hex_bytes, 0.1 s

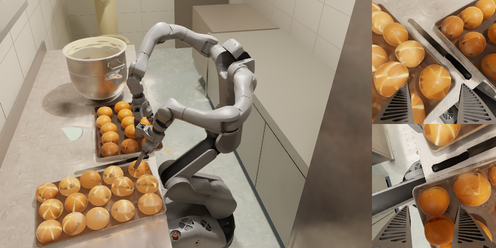R -220 1122 1555, 15 99 -1, -99 15 8, 111. L -228 1122 1315, -39 91 16, 38 0 93, 119. Base. Camera 1227, 0 56 83, 100 0 0

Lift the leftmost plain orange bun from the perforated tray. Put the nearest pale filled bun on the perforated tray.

80980A8547F77FE7F81448097DA843816811805029800800800
